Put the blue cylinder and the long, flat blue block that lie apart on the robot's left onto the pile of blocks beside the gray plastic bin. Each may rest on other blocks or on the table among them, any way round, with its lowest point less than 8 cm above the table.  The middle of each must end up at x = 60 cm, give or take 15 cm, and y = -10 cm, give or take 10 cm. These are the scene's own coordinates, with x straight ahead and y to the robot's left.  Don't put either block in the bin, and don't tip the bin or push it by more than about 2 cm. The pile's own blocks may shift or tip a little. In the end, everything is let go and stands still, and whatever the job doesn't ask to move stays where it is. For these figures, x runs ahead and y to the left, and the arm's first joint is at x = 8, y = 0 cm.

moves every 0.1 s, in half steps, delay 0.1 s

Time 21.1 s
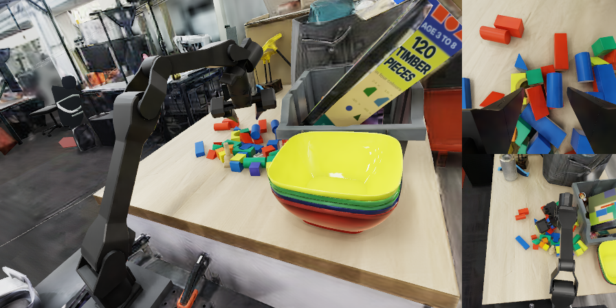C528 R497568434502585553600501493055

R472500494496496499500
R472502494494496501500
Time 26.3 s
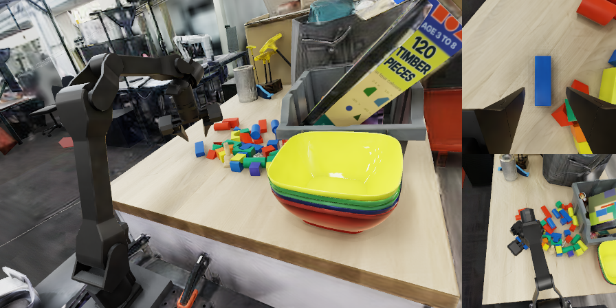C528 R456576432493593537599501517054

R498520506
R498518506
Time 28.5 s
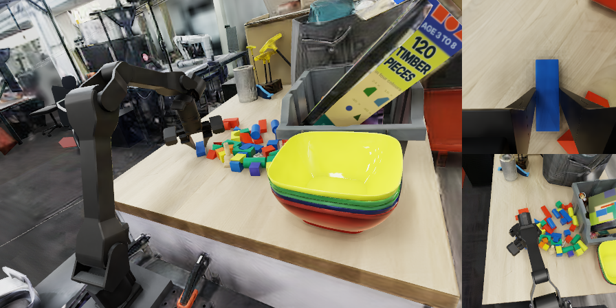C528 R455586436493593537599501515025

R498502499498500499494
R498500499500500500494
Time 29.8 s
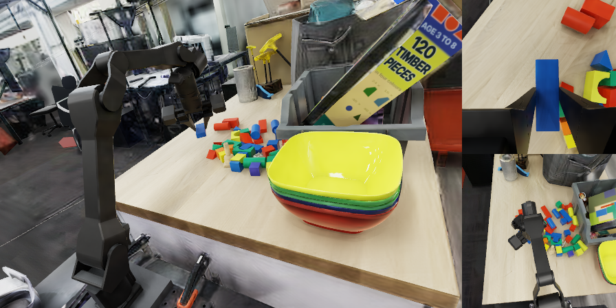C528 R460569434494593537599501513025

R526494489
R527492490
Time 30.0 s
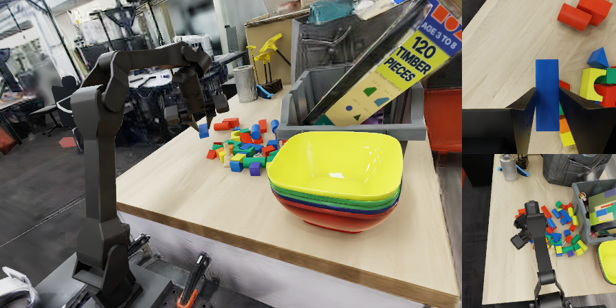C528 R463569433494593537599501513025

R527492490501502498500
R524494491
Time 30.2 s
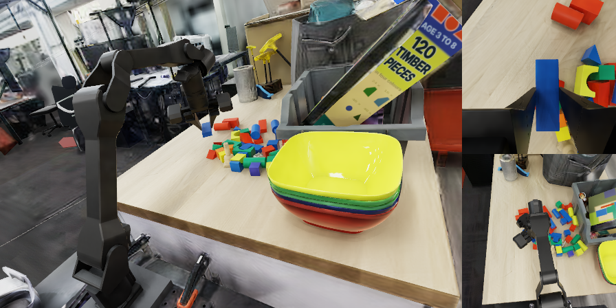C528 R466569432495593537599501512025

R523498490500502500490
R526498489
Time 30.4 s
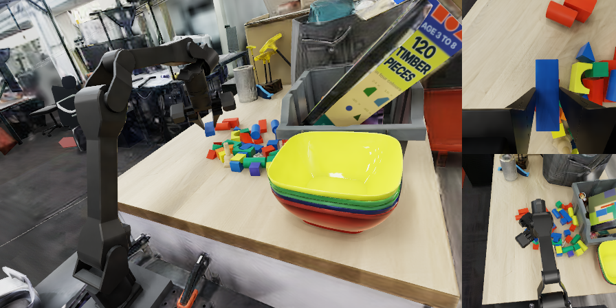C528 R468568431495593537599501511025

R527500488502502501504
R528500489
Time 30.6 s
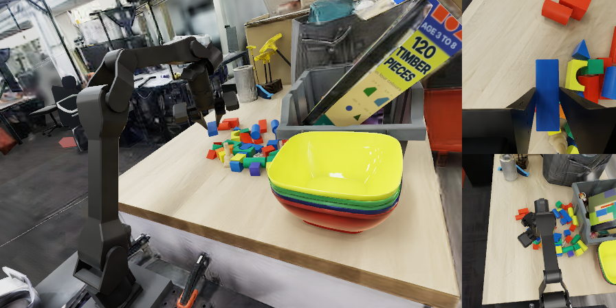C528 R471568430495593537599501510025

R526502489
R527500490
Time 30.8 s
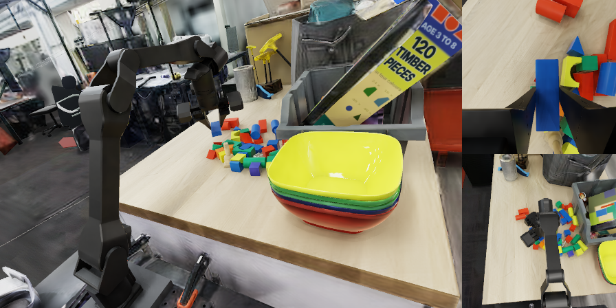C528 R474568428495592538600501510025

R526500489500502500490
R526502489
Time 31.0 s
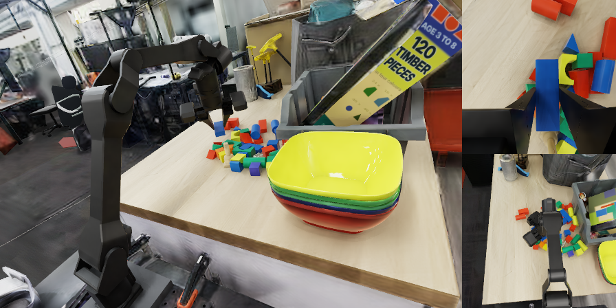C528 R476568427495592538600502510025

R524506488500502500504
R524506488
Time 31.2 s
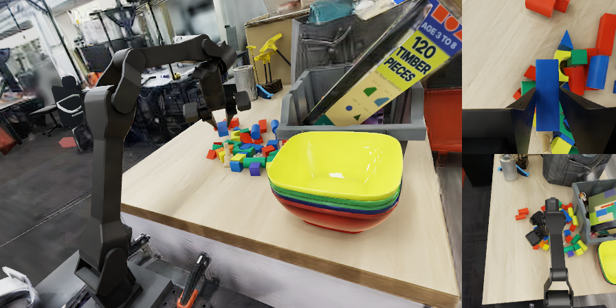C528 R479569426495592538600502509025

R522506487
R520506490500502500500
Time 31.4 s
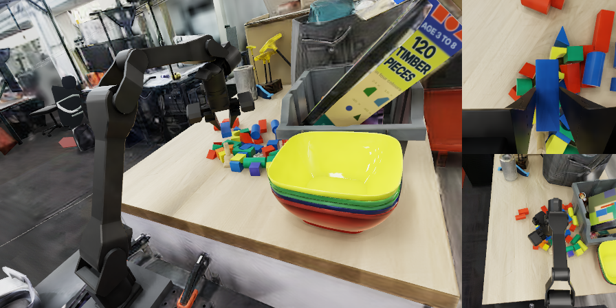C528 R481569425495592538600502508025

R519504492500502500490
R516504492
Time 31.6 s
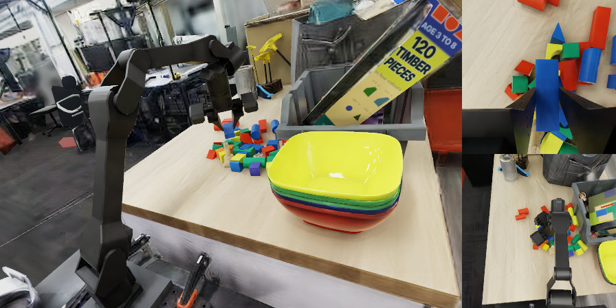C528 R483570424495592538600502508025

R515504494500502500504
R513504492
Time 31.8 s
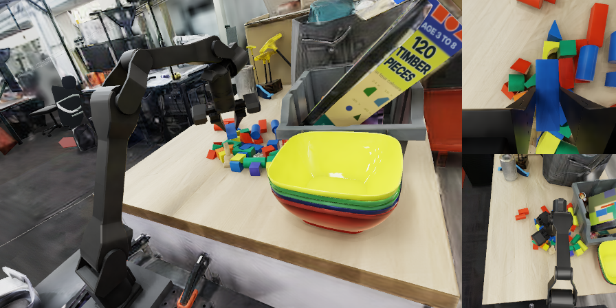C528 R485570423496593538600502507025

R508504496
R505504496
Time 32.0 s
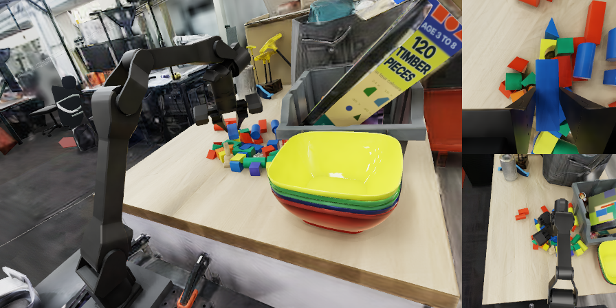C528 R486571422496593538600502507025

R506506495500500500490
R506508495
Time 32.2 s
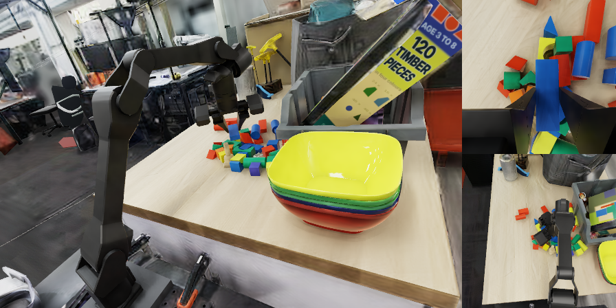C528 R486571422496593538600502507025

R505506496500500500504
R505504496
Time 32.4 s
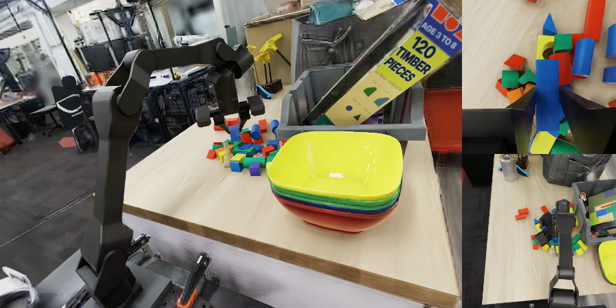C528 R487572421496593537600502507025

R505506496
R505506496
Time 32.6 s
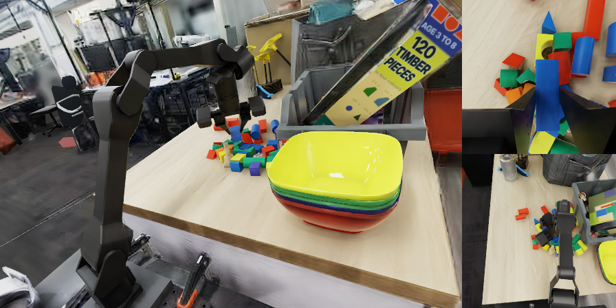C528 R488573421496593537600502507025

R505504496500502500490
R505504496
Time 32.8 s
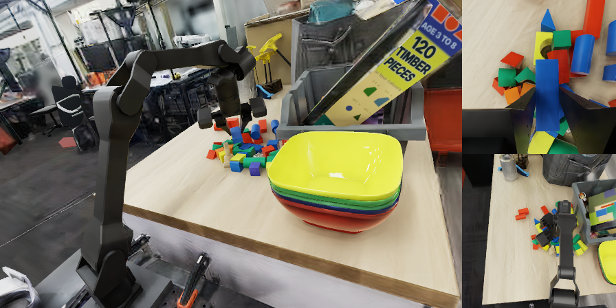C528 R488573420496593537600502507025

R505506496500502500504
R505506496
